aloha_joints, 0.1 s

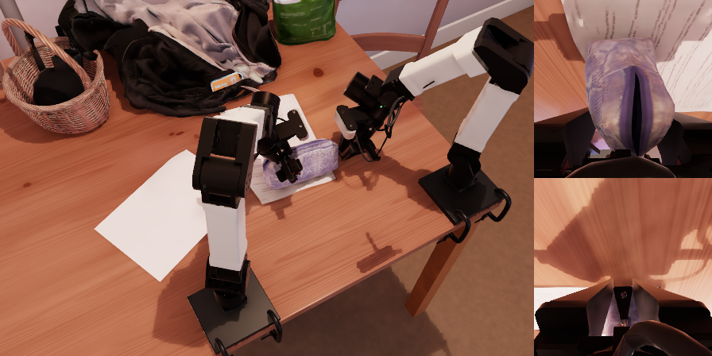R joints 33 86 35 -19 -19 -47, 195 -104 23, 6 45 -89, -99 15 1, 21. L joints -40 97 55 -32 24 51, 208 35 57, -8 -48 -87, 99 -16 0, 52. Camera -439 461 1146, 49 -27 -83, -49 -87 0
[-0.705, 1.689, 0.964, -0.554, 0.416, 0.897, 0.59, 0.584, 1.497, 0.602, -0.333, -0.325, -0.813, 0.24]

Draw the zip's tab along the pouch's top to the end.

[-0.655, 1.702, 0.871, -0.426, 0.474, 0.927, 0.13, 0.624, 1.539, 0.660, -0.408, -0.249, -0.782, 0.21]
